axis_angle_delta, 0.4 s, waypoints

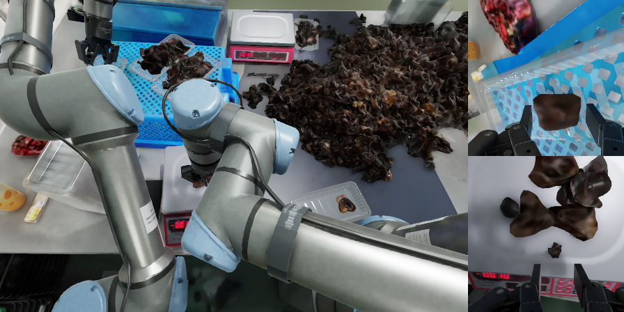R 295 58 199, 0 0 -100, 19 -98 0, 34. L 690 475 202, -50 29 -82, 70 -42 -58, 55. Camera 75 2 759, 46 0 -89, 1 -100 0

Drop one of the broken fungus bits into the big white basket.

right position: -0.3 -0.1 -5.4; rotation: -0.45 0.86 0.25 0.2; gripper: 3.4
left position: -2.3 -1.1 7.0; rotation: 0.48 -0.81 -0.33 0.1; gripper: 5.5
